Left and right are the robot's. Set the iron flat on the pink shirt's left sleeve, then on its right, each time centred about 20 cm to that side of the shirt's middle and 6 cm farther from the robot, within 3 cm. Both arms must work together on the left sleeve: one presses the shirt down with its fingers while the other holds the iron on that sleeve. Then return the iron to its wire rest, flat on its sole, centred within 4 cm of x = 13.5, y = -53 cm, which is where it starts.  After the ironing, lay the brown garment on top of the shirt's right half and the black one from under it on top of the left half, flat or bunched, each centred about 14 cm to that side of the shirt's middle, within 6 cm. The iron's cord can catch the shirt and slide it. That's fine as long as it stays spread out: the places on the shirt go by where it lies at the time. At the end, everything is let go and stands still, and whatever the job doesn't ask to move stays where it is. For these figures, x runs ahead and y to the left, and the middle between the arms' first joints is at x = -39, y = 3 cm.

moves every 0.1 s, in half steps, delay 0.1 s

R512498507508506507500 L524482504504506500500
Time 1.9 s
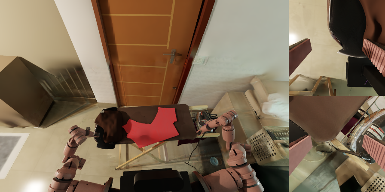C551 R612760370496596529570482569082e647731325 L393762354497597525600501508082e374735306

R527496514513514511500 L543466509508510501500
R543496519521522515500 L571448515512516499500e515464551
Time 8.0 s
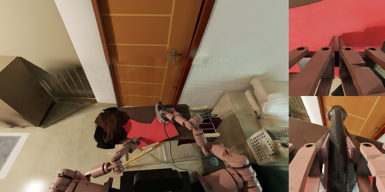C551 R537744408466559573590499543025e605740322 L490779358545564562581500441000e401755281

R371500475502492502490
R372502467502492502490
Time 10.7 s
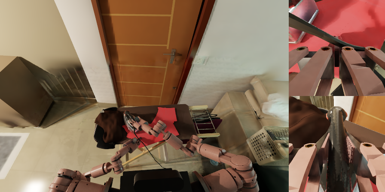C551 R471755394448555565578500563025e572727317 L490779357545564562581500441000e401755281

R503516508
R502506502
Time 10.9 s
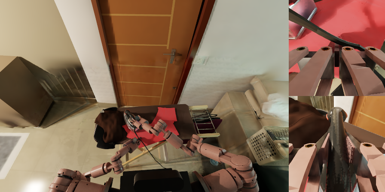C551 R470756396447554565577500563025e573727318 L490779358545564562581500441000e401755281

hold
hold
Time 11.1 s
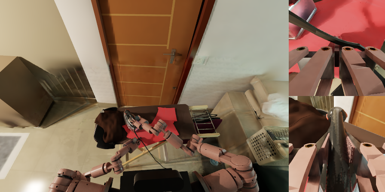C551 R470756396447554565577500563025e573727318 L490779358545564562581500441000e401755281

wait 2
R502472502
R506444504
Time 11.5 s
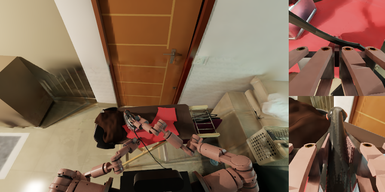C551 R471756396447555565577500563025e573727318 L490779358545564562581500441000e401755281

R529438510500502502490
R549434517500504504490
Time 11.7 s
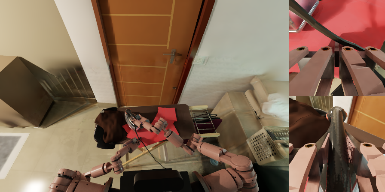C551 R473751397448556565578499563025e574726320 L490779358545564562581500441000e401755281

R585466524500508502490
R613488524500512502490
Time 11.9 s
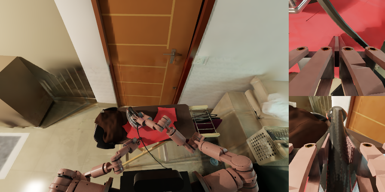C551 R480745398449556565579500562025e578727322 L490779358545564562581500441000e401755281

R621502524500512500490
R622502526500510500490
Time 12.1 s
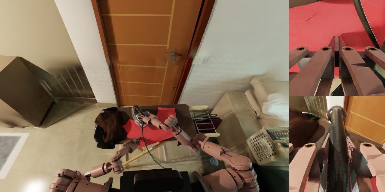C551 R493745401452556567581500558025e585731324 L490779357545564562581500441000e401755281

R623504524500510502490
R622502526502512502490
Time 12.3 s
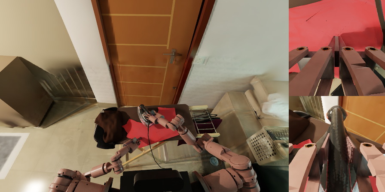C551 R506745403454556569583500556025e594734325 L490779357545564562581500441000e401755281

R622504526500512500490
R627502525500510500490
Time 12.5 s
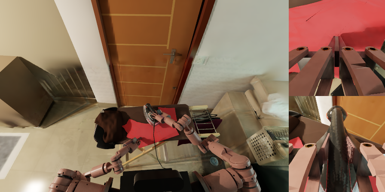C551 R519746406457556571585500552025e604737325 L490779357545564562581500441000e401755281

R622502526500510500490
R624502526500512502490
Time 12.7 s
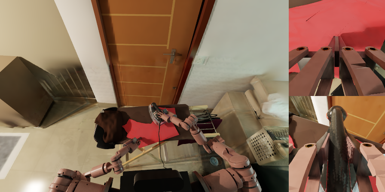C551 R532746408459556572587500550025e613738325 L490779357545564562581500441000e401755281

R623502524502512502490
R621502522500512500490
